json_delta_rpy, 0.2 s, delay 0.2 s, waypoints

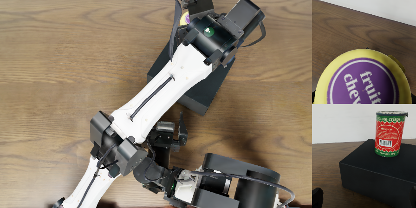R 269 16 126, 99 -12 -6, -12 -99 2, 89. L 437 -53 265, 69 17 -70, 28 -96 4, 59. Camera 22 39 913, 33 0 -94, -1 -100 0

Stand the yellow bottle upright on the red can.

{"right": {"position": {"x": -0.3, "y": 0.3, "z": -0.3}, "rotation": {"roll": 0.1, "pitch": 0.5, "yaw": -0.5}, "grip": 1.00}, "left": {"position": {"x": 7.5, "y": -9.8, "z": -2.5}, "rotation": {"roll": 4.0, "pitch": -2.9, "yaw": -1.8}, "grip": 0.59}}
